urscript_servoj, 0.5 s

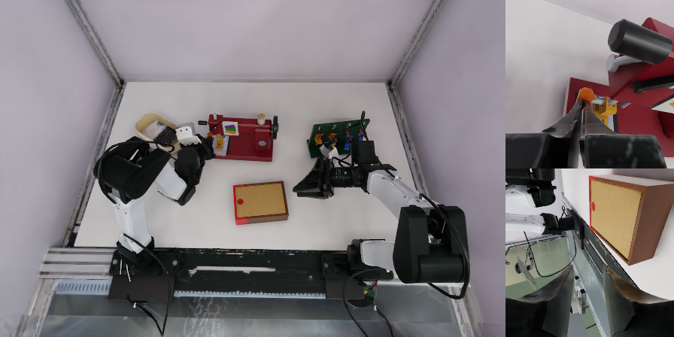R joints 2 73 33 -24 -66 22, 192 -144 136, 15 91 -38, 4 -39 -92, 30. L joints -28 112 27 78 -23 -23, 403 156 77, 99 -7 -11, -3 -94 34, 0. Camera -147 -22 874, 48 2 -88, 2 -100 -1
servoj([0.0301, 1.2826, 0.5692, -0.4229, -1.1506, 0.3800]) # right
rq_move(162) # right
servoj([-0.4815, 1.9573, 0.4700, 1.3670, -0.3951, -0.4020]) # left
rq_move(255) # left

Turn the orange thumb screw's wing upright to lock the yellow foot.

rq_move(161) # right
servoj([-0.4807, 1.9478, 0.4897, 1.3268, -0.4005, -0.4028]) # left
rq_move(254) # left
